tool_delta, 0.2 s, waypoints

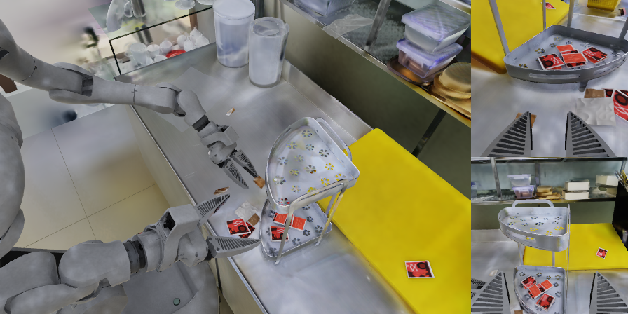R 12 665 359, 78 38 50, 53 3 -85, 119. L 47 929 654, 63 64 -44, -56 -2 -83, 50. Camera 983, 0 78 63, 100 0 0

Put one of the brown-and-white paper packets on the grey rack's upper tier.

L485457497495500506501
